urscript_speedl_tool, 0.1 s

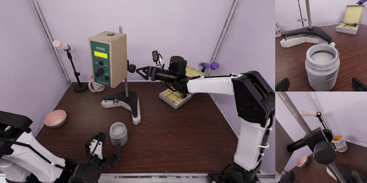R 22 343 594, -90 3 44, 41 44 80, 84. L -126 535 300, 34 15 93, 94 2 -35, 94. Camera 641, 0 63 77, 100 0 0

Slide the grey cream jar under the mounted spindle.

speedl(in_tool([0.000, 0.000, 0.000, 0.00, 0.00, 0.00]), a=5) # right
rq_move(25) # right
speedl(in_tool([-0.007, 0.019, 0.087, 0.01, 0.00, 0.02]), a=5) # left
rq_move(0) # left
